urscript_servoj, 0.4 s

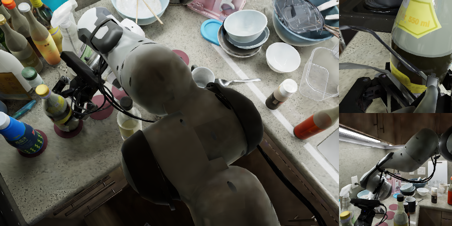R joints 28 49 -5 -84 64 90 42, 459 459 93, -65 66 -38, 72 70 1, 68. Camera 156 201 853, 37 -8 -92, -4 -100 7
servoj([0.4952, 0.8581, -0.0959, -1.4678, 1.1099, 1.5774, 0.7267])
rq_move(58)

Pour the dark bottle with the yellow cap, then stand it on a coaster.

servoj([0.4906, 0.8664, -0.0871, -1.4644, 1.1071, 1.5743, 0.7263])
rq_move(175)
